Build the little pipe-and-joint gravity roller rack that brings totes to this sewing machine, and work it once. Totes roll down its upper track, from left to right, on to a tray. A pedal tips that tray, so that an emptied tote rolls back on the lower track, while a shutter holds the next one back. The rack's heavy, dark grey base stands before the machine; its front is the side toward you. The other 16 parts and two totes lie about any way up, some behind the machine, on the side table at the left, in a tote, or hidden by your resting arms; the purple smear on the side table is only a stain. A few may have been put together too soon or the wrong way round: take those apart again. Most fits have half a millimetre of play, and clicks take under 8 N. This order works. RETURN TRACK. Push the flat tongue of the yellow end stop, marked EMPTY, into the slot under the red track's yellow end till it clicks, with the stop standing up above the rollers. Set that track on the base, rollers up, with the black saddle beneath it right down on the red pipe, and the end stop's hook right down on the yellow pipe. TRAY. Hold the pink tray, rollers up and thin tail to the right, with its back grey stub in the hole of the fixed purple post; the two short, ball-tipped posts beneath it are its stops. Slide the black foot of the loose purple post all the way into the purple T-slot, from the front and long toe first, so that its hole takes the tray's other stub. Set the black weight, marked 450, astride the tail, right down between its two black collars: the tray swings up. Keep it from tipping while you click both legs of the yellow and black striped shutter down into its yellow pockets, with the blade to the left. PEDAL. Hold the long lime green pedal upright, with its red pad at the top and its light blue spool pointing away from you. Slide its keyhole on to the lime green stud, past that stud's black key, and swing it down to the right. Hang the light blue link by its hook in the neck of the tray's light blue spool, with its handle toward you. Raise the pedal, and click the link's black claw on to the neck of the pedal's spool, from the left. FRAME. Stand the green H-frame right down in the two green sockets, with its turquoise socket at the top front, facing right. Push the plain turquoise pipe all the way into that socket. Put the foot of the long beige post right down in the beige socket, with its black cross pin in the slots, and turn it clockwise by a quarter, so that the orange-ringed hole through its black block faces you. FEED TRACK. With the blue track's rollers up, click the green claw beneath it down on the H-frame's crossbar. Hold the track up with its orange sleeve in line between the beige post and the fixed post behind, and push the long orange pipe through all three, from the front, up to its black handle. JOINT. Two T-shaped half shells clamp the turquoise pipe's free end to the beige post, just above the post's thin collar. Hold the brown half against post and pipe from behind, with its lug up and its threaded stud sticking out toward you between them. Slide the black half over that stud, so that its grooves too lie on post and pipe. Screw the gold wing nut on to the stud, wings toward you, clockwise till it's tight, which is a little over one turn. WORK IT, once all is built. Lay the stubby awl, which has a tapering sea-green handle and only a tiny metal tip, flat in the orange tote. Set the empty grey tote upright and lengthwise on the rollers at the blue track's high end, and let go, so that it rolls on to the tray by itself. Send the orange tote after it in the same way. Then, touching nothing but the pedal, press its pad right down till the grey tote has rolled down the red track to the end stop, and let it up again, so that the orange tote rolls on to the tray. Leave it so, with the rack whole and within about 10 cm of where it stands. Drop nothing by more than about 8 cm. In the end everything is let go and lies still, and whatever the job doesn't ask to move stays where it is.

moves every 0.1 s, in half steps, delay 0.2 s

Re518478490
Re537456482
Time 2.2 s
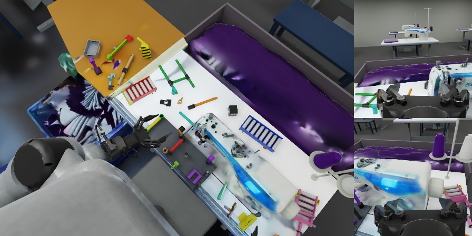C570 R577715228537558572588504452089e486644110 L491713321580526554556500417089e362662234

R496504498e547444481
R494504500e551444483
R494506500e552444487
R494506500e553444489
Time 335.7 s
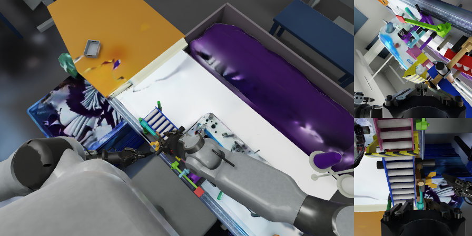C570 R485719312460581543428502430022e584616231 L478733298599504515486568572000e355662251

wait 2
R515488474488514520500 L471488503479504494540
R530474448476528539500 L441476505458506488540
R549478447474536546500 L457488502451508486540
R549484450476538549500 L488496495449508483530
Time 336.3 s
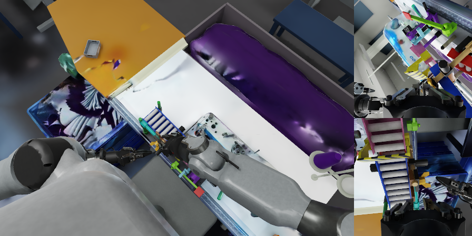C570 R486716306452578539424485437022e587618223 L473729299599500513492579561028e354661254

R546496450476540549500 L503502492449508478517
R546500453478540548500e514534378 L505512490448508476508
R543504455479540549500e505534385 L505520490449508478500
R543508458480540551500 L503518492451508476500
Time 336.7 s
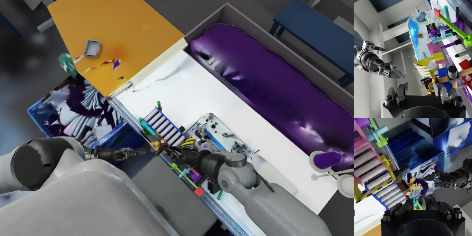C570 R493713295436564542423448463022e593624199 L472729298599488510509596526057e354663259

R543514461480540551500 L502518493448506476500
R543516464481542548500 L500518494448504479500
R540518466481542548500 L498518494448500479500
R535520464482540550500 L496518495448498479500
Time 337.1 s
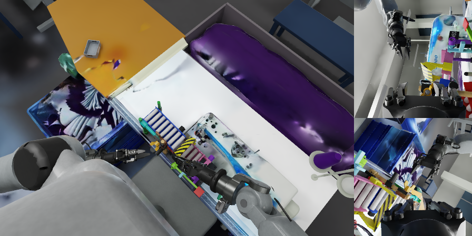C570 R500713288429545554442419490022e592631179 L472731297596474513527596488057e358671262

R538524465482540550500 L497522500448494476500
R537526463480540551500 L498524504451492473500
R535530464482540550500 L509522516456492467500e542556509
R534534463482540550500 L518518530462492462500e552566521
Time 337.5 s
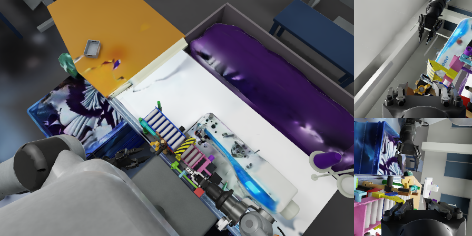C570 R506715282433525570477404513022e588637166 L471734298589464529546578457057e364679261

R533540459481540548500 L517512517480498477500
R533542456481540548500 L508510501493500495500
R534546450479538549500 L499506498
R533552446479538549500 L500504497
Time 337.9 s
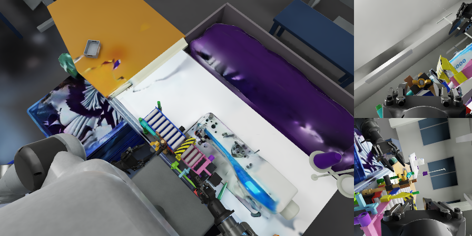C570 R513719276449512585518405524022e585643160 L474735302580455539560560447057e370687261

R533558443478538548500
R529560438476536549500
R529558436475536548500
R528558434471536546500
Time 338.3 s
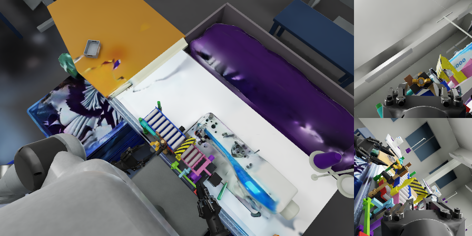C570 R522730265474511596562426526022e582647155 L474735302580455539560560447057e370687261

R523552435468534546500
R522542439468532546500
R523534441464532544500
R526528441463532542500
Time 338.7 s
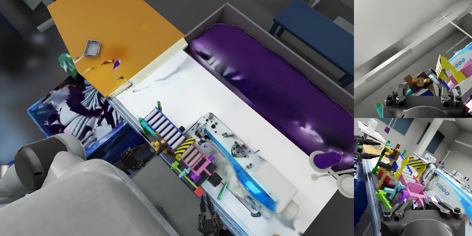C570 R527739255490525596586453521022e579646150 L474736302580455539559560447057e370687261

R533514443463534540500
R538508443460534537500
R552492437459534532500
R565480431459536529500
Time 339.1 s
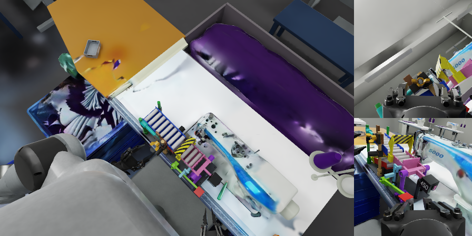C570 R531745242499552586599487509022e572634138 L474736302580455539559560447057e370687261

R554478462480526514500
R532480494499510498500
R507498499
hold
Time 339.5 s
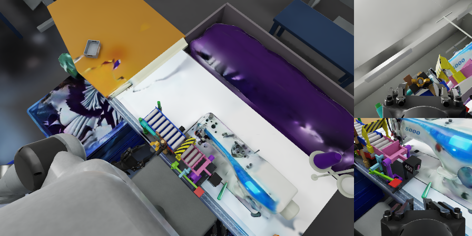C570 R539743234504566575600501494022e560621125 L474736302580456539559560447057e370687261

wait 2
L508496503499500498500
L515494505496502495500
L519490510495500494500
L519488510e502504524
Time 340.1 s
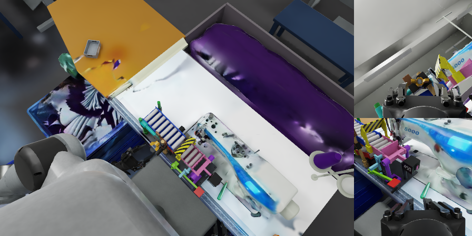C570 R539743234504566575600500494022e559620125 L475736302580455539560559445057e371687262

L516486510e498502528
L516488507
L511490507
L508492506
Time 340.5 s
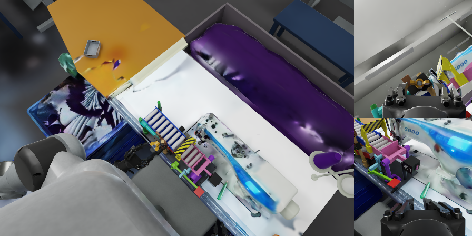C570 R539743234504566575600500494022e559620125 L479734304580455540560557444057e371688264

L505494506
L502494506e498500520
L501496504e498500520
L501496502
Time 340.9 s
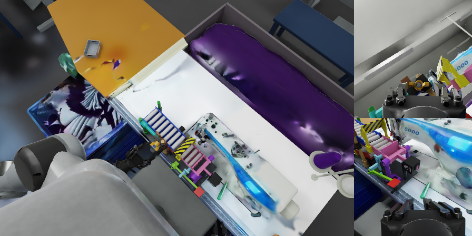C570 R539743234504566575600500494022e559620125 L480733304580455540561557445057e371688266

L500496503
L500496503
L498498504
hold
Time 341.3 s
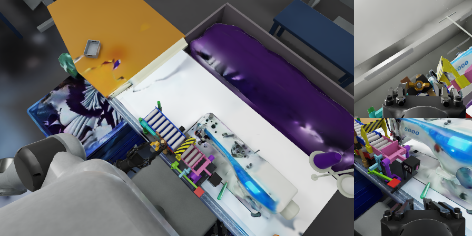C570 R539743234504566575600500494022e559620125 L480733304580455540561557444057e371688267

hold
L500500500500500500460
L500500500500500500460
L500500500500500500460
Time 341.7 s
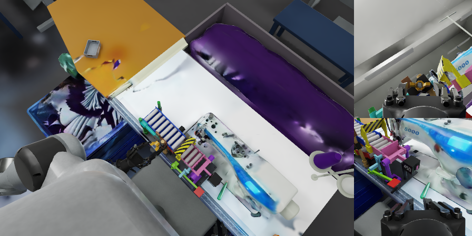C570 R539743234504566575600500494022e559620125 L480733304580455540561557445043e371688267

L500500500500500500460
L500500500500500500460
L500500500500500500460
hold
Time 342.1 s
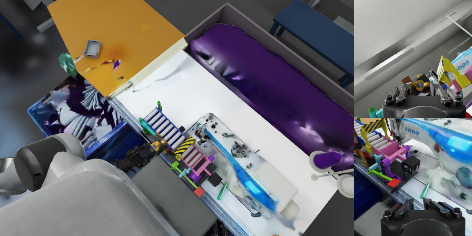C570 R539743234504566575600500494022e559620125 L480733304580455540561557445041e370687268

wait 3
L500500500511500509490
L502500499520500520490
L500500500522500523490
L500500500522500523490
L500500500524500525490
L499500498524500525490
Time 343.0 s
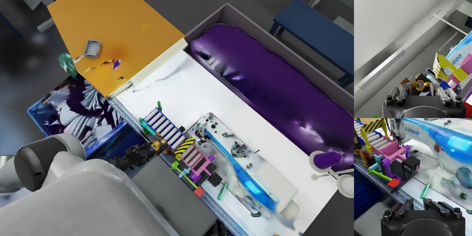C570 R539743234504566575600500494022e559620125 L480733305587463533549576457041e366682269

L499500498524500525490
L500500500524500525490
L500500500522500523490e480472488
L500500500522500523490e480472486
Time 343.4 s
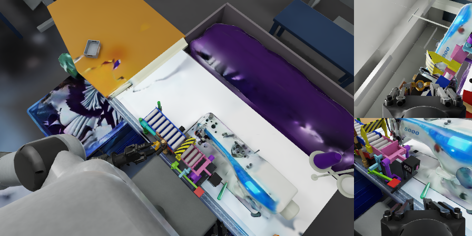C570 R539743234504566575600500494022e559620125 L480733305592472528536589470041e362677270

L500500500513498512490
hold
hold
hold
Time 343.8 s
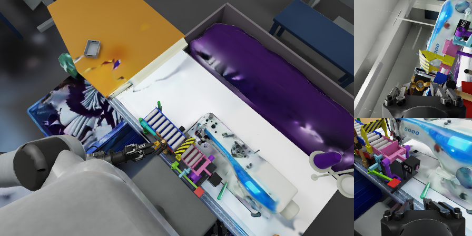C570 R539743234504566575600500494022e559620125 L480733305594479526527594480041e359673268

L499500498501500502514
L500500500501500502509
L500500500500500500507
hold
hold
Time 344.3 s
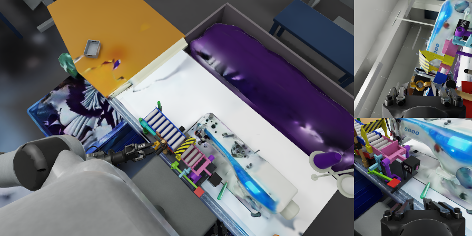C570 R539743234504566575600500494022e559620125 L480733305594479526527594480049e359674270

hold
L499500498503514497500
L500500497508528493500
L500504503510534494500
L500506500509534495500
L498506501506518498500
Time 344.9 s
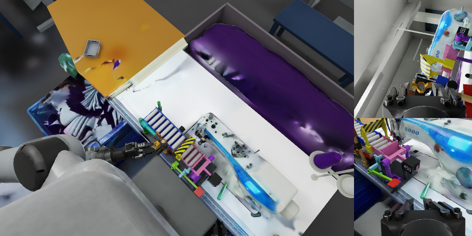C570 R539743234504566575600500494022e559620125 L480732304596473506527594479049e360675277

L498506501
L499504496
hold
L499502498500500500460
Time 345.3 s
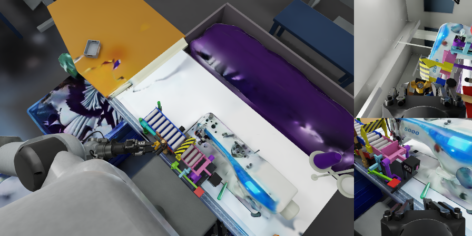C570 R539743234504566575600500494022e559620125 L480733304596473501527594480049e362676282

L499502498500500500460
L500500497498500501460
L502500499500500500460
L499500498500502500460
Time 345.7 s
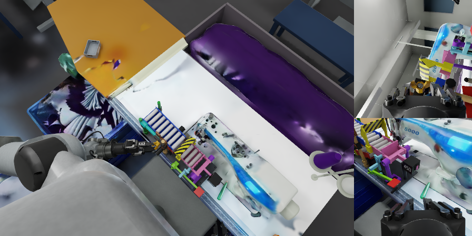C570 R539743234504566575600500494022e559620125 L480733304596473501527594480041e362676282

hold
hold
L500502500510500512490
L500502500521498521490
L500500500524498525490
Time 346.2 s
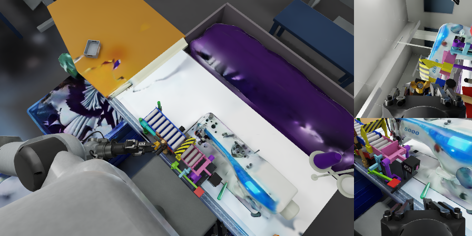C570 R539743234504566575600500494022e559620125 L480733304597478500522596485041e360672283

L499500498524500525490
L499500498525500526490
L500500500525500526490
L502500499525500526490
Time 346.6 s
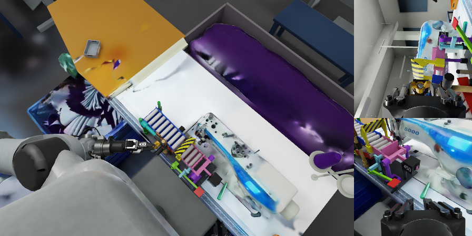C570 R539743234504566575600500494022e559620125 L480734304600496499504600503041e355663285

L500500500525500526490
L500500500524498525490
L498502501524498525490
L498502501525498526490
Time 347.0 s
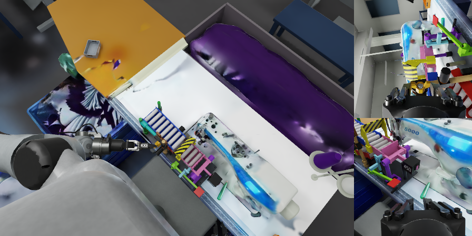C570 R539743234504566575600500494022e559620125 L480734304599512500488598518041e351654287

L498502501523500527490
L498502501523498527490
L498502501525498526490
L497502503524498525490
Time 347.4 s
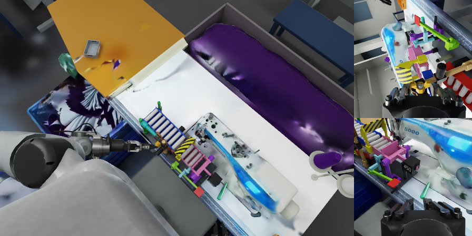C570 R539743234504566575600500494022e559620125 L480734304595530505470589535041e349645288

L498502504524500525490
L500502503513500515490
L498502501504500505490
L497504503
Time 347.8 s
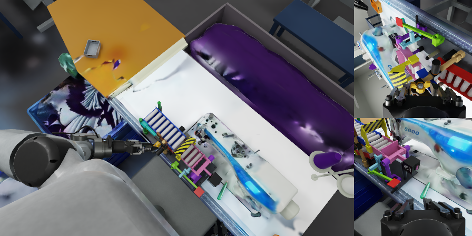C570 R539743234504566575600500494022e559620125 L480734305590543511457577547041e348641289

L497504503
L497504503
L497504503
L497504503
L497502503
L497502503501500502516
L498504504501500502516
L500502503500500503513
L503496497
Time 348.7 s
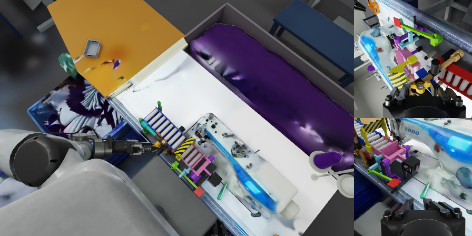C570 R539743234504566575600500494022e559620125 L479735305589544512456576548052e348640289

L506494498
L503496497
hold
L495496497499500498500
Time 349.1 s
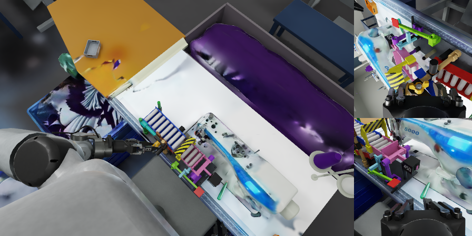C570 R539743234504566575600500494022e559620125 L480734305589544511456576548055e348640289

L487494498
L469488498
L455480496
L470486499
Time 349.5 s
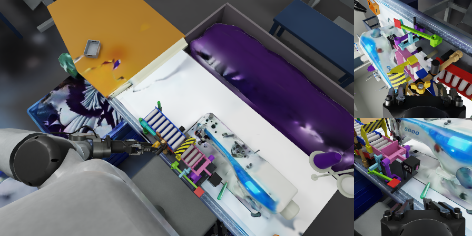C570 R539743234504566575600500494022e559620125 L477733304590543511457577547055e348637289

L491496502
hold
hold
hold
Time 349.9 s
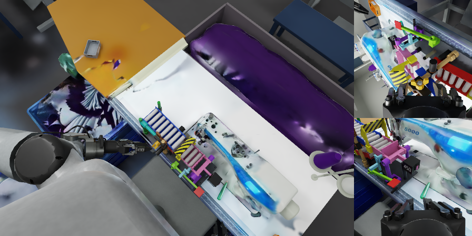C570 R539743234504566575600500494022e559620125 L473731304589543511457577547055e347631286

L466486540509488498534
L432474577517478496534
L413498595515478503523
L414518600512478508507
L418530604512480511500
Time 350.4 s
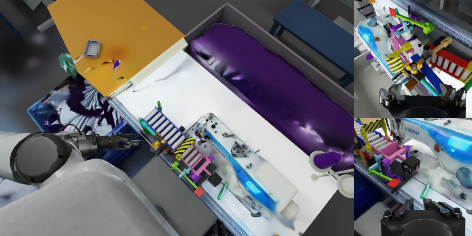C570 R539743234504566575600500494022e559620125 L463728316588540524453574548088e346627281

L422536603510482512500
L428542606510484515500
L432544608510484515500
L435542608509484516500
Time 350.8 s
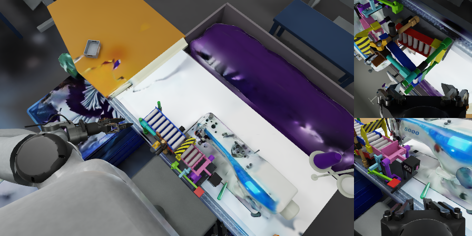C570 R539743234504566575600500494022e559620125 L447734337580545539441566546088e345628278

L436542610510486518500
L439540610510486518500
L437540611508484519500
L436536610508484519500
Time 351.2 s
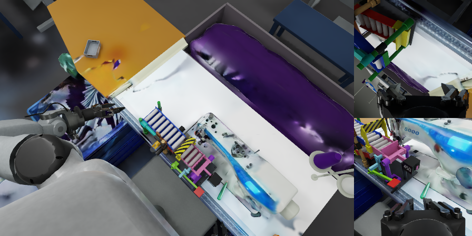C570 R539743234504566575600500494022e559620125 L433744362568552552427554542088e346634282

L435532611510484518500
L433530613508484519500
L433532610506486519500e514518554
L433526610506486519500e518514558
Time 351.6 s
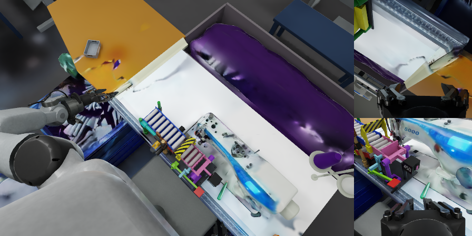C570 R539743234504566575600500494022e559620125 L421749382556556561417543537088e348638289

L431526609506484519500
L431522609504484520500
L429520611503486521500
L432514614503488521500
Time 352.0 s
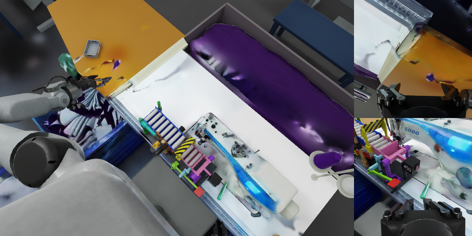C570 R539743234504566575600500494022e559620125 L406755407539561569408528527088e353642301

L430514612501486523500
L432510614500486524500
L434508617500488524500
L434504620498488525500
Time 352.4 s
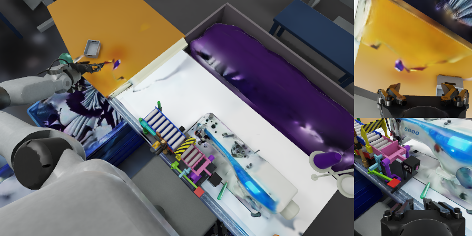C570 R539743234504566575600500494022e559620125 L395758426525565571403515520088e359646312

L433504618497488527500
L459496575500492516500
L481496527501496504500
L493508498
